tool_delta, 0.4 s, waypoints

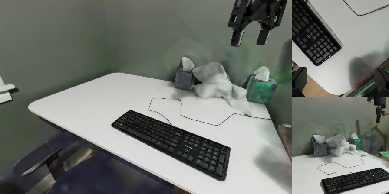R 278 32 397, 1 100 1, 95 -1 30, 85. Camera 390, 0 44 90, 100 0 0

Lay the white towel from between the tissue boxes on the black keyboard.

R618600521500500487500
